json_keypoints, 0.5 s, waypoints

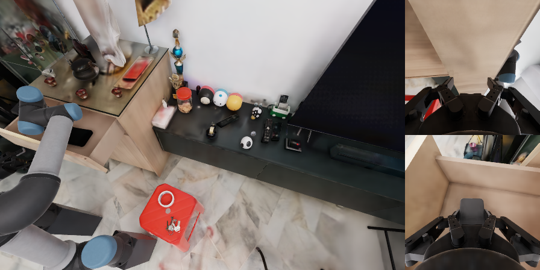R 414 324 360, -9 49 -87, 99 17 0, 59. L 255 266 346, 82 -57 7, -9 0 100, 85. Camera 174 -657 1122, 50 17 -85, 32 -95 0
{"right": {"points": [423.8, 265.3, 464.5, 374.4, 317.3, 360.4, 452.7, 330.6, 360.2]}, "left": {"points": [157.0, 334.5, 337.0, 250.5, 265.8, 397.8, 259.6, 265.8, 293.3]}}

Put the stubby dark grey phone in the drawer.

{"right": {"points": [423.7, 270.2, 450.2, 393.7, 325.4, 346.1, 432.6, 332.2, 346.0]}, "left": {"points": [157.0, 334.5, 336.9, 250.4, 265.8, 397.8, 259.6, 265.8, 293.3]}}
